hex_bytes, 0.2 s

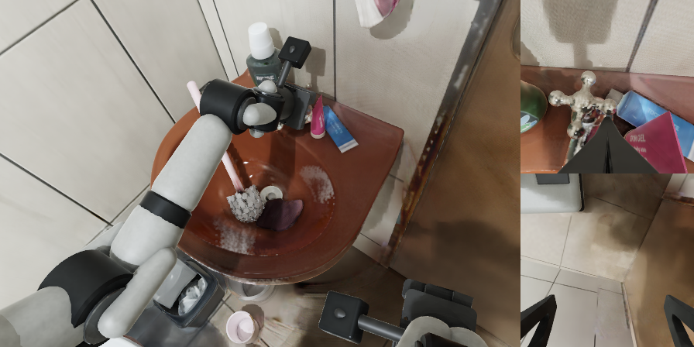R 95 477 22, 3 100 2, 38 -3 92, 89. L -12 492 462, 44 69 57, 80 -2 -59, 0. Camera 559, -17 83 52, 98 20 0

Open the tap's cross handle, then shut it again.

8008008008008008000227F380F81C800800800FFF
